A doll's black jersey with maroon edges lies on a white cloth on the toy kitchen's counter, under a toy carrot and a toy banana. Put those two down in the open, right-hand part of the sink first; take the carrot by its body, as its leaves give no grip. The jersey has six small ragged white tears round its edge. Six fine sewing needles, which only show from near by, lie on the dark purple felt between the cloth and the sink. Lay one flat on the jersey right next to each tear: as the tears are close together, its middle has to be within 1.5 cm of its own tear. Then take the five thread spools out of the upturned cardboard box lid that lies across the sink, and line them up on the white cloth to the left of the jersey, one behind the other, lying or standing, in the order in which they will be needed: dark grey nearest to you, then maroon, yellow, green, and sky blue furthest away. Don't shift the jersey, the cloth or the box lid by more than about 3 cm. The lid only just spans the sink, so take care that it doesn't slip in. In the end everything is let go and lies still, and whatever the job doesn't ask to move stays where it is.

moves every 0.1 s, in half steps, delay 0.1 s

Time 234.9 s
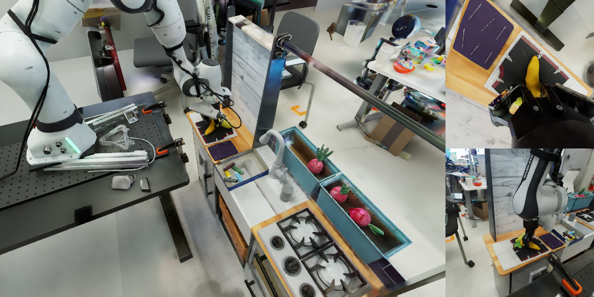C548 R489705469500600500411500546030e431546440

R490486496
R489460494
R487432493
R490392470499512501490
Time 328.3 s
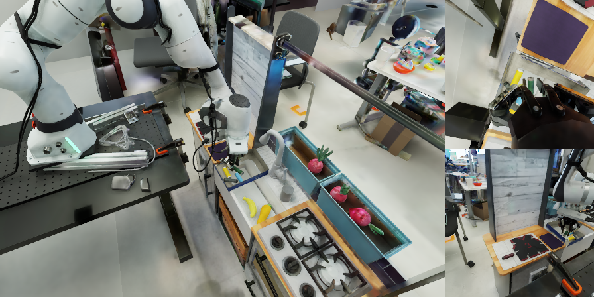C548 R514705406499600500567501575030e442552421

R507508499
R504502499
hold
R500496500
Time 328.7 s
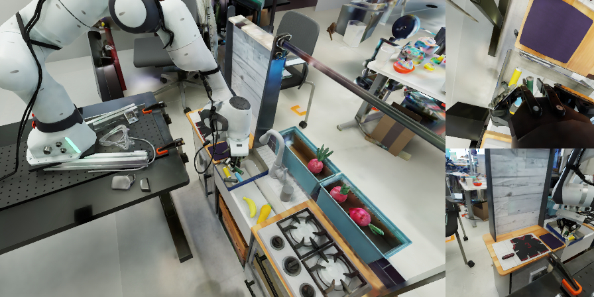C548 R515707406500600500567500574030e443554421

R497496500
R496496501
R496496501
R496496501
R496496501
R496496501
R496496501
R496496501
R496496501
R496496501
R496496501
R496496501
R496496501
R496496501
R497496500500500500470
R497498500500500500470
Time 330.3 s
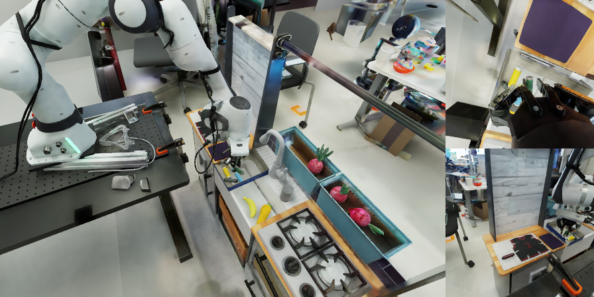C548 R515707406500600500567500575028e443554421

R497498500500500500474
R499500501500500500483
R500500500500500500484
R500500500500500500484
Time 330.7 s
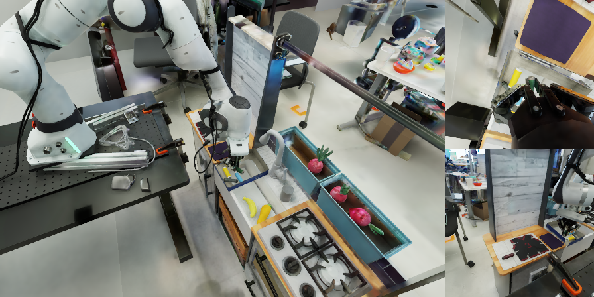C548 R515706406500600500567500575016e443553421

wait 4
R499494499
R496488499
R496474499
R496460499
R496436499
R497418497
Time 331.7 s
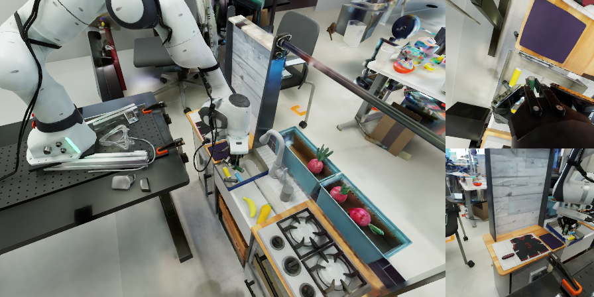C548 R515703406500600500567500575016e442551421

R492410503
R484408510
R470432541499504504490
R457458571499508504490
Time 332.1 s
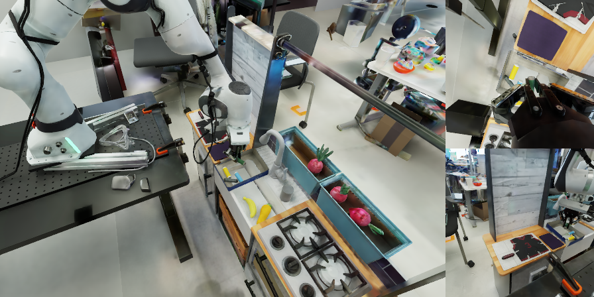C548 R516692408502600501566498575016e438542423

R443480610497514506490
R436492637496516504490
R436496654494520503490
R439494657494520500490
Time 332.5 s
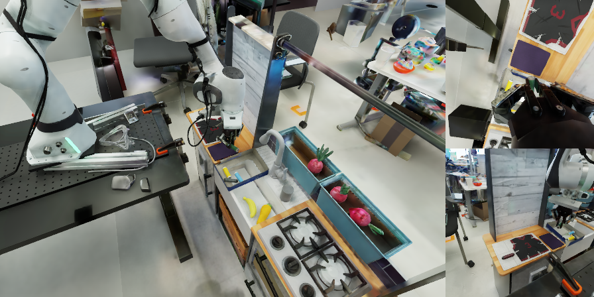C548 R508688425499600502569499572016e432537430

R444492654496522499490
R447492648496522496490
R453492646497522494490
R454492644497524494490
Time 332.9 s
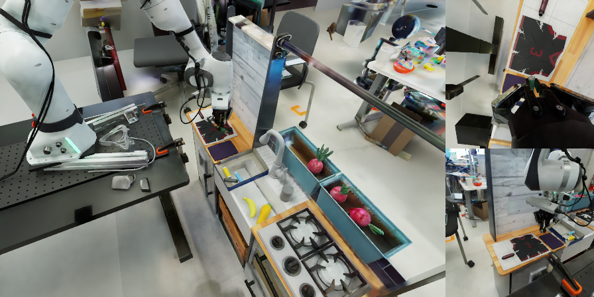C548 R497688452498600502575500567016e423536443

R456494648506524483490
R460494653513524473490
R464512651520522466490
R464530646523520466490
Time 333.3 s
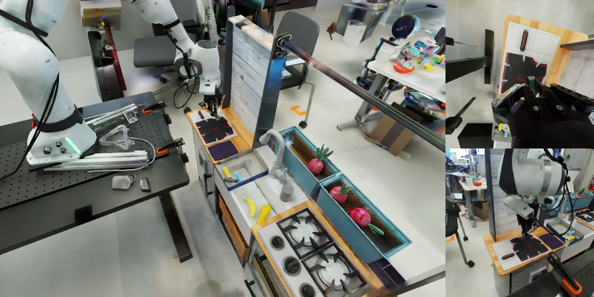C548 R489687477507600506580491559016e415536452

R478550623518518473490
R494568602511516480490
R517576574507514487490
R531578557504512493490
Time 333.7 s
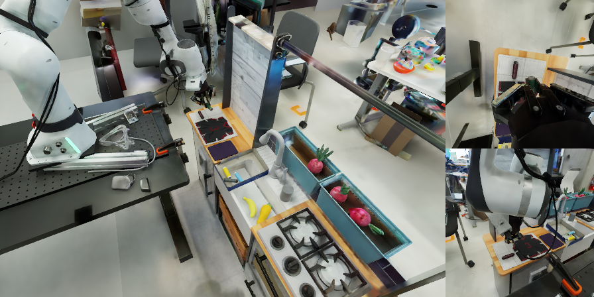C548 R481691496519597514581476553016e412540457

R535570541503510494490
R538562530503510494490
R535552524503508494490
R531544520503506494490
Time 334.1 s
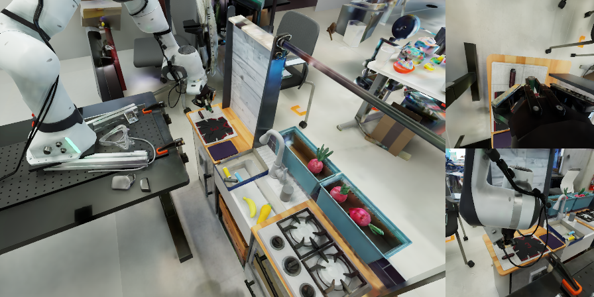C548 R482698500521597515582475551016e413547460

R530538518501506496490
R527534516503506497490
R525530514503506497490
R524528513503506497490
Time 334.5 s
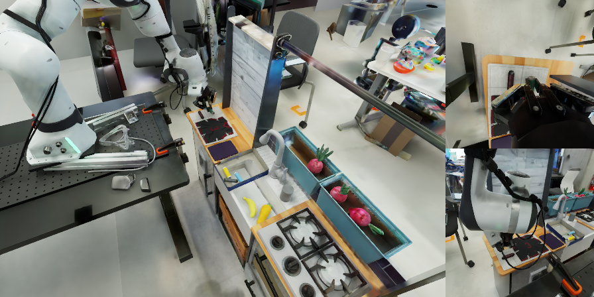C548 R483701501521597515582474551016e413551461

R523526511503506497490
R523524511503506497490
R521522510503506497490
R521520510503506497490
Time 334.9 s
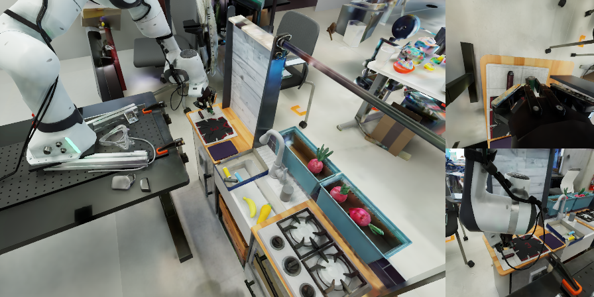C548 R483702501521597515582474551016e414552462

R520520511503506497490
R520518511503506497490
R517518509
R513514507
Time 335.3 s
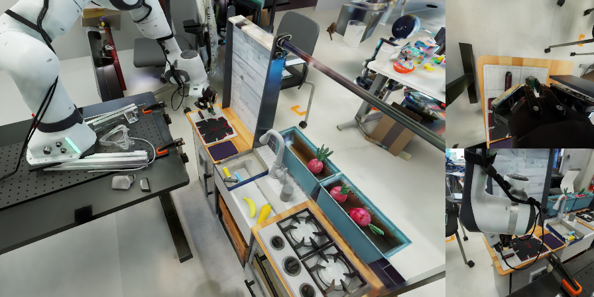C548 R485703502522596515583473549016e414553462

R507508504
R503502503
hold
hold
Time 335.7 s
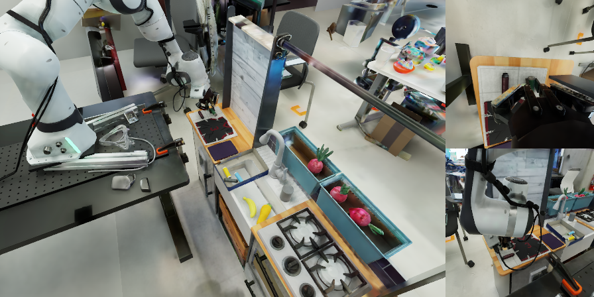C548 R486705503523596515583472548016e415556462

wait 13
R499496499
R499492499
R499492499499498501514
R499492499499498501508
R499492499499500501508
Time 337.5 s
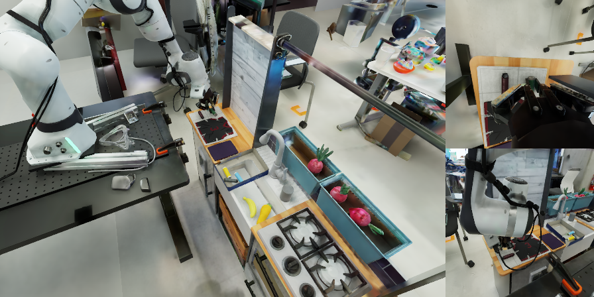C548 R486705503523596515583472548020e415556462

R499494499
R499494499
R499494499
R499494499
R499494499
R500496500
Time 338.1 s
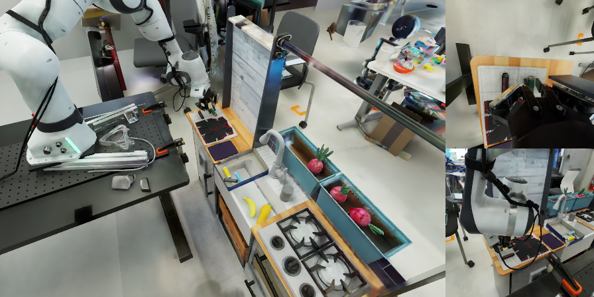C548 R486704503523596515583473549024e414555462

hold
R494488494
R487476490
R484454487
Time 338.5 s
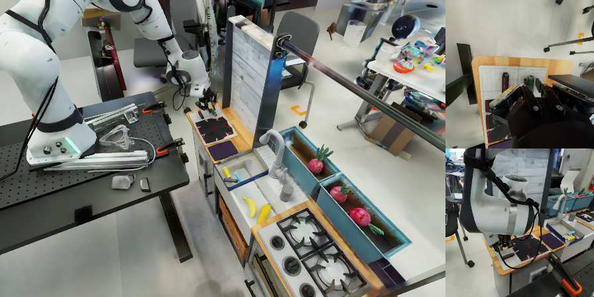C548 R486703503523596515583473548024e413554462

R482434487
R482420476499490496500
R482414465496482496500
R492430435489454497506
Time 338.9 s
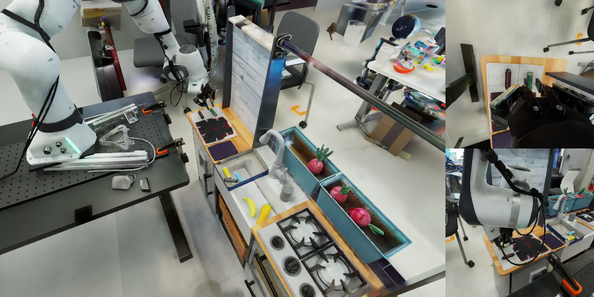C548 R484696501522596515583473549024e412547460

R506446410480432497506
R519470386475412506500
R526486373469398514500
R531492370470390518500
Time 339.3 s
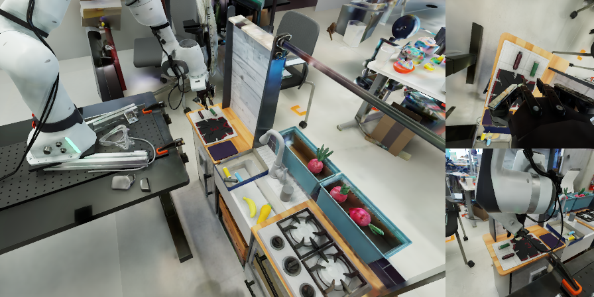C548 R484689488517598510562481576030e414537454

R534494373473386521500
R534494378482384518500
R537496384487384516500
R539496388494382508500
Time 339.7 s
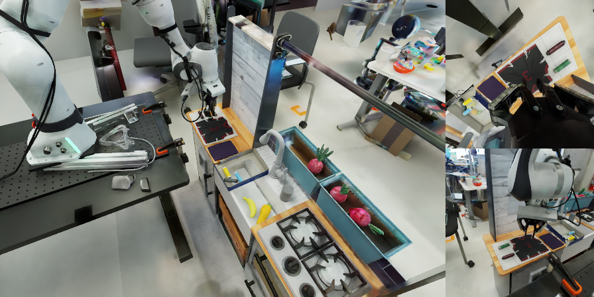C548 R488688466503600500513500599030e421533444

R538498394501382504500
R537498395506382503500
R538498397507382501500
R544496397508380500500
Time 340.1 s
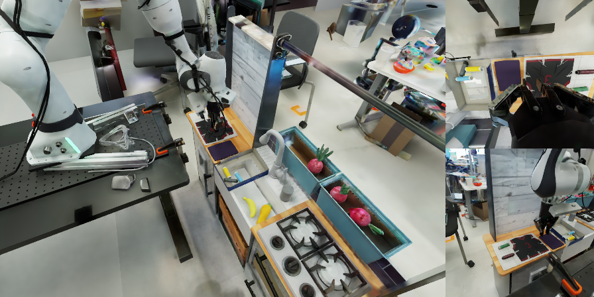C548 R492689446498600496456502590030e428532431

R548494398508380497500
R550494400510380496500
R551496398511382494500
R553496400511384494500
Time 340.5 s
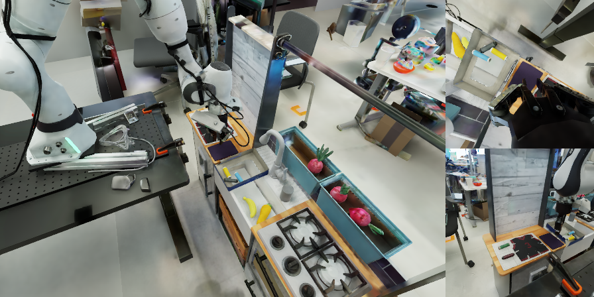C548 R496689426496600496413499549030e434531415

R554496401511384494500
R555502411511392494500
R555508422511402494500
R554530446509422494500
